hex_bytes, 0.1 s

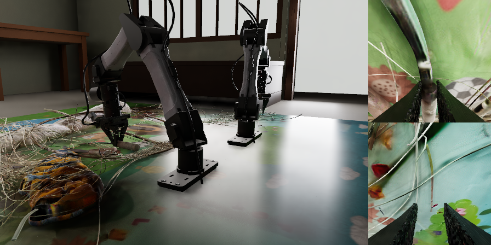R 346 219 1366, -1 100 -2, 98 0 -21, 40. L -228 258 975, 12 99 -8, 57 0 82, 22. Camera 277, 0 19 98, 100 0 0

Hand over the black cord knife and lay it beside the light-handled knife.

7F280D878800800800ACD8008047F78008008009FC
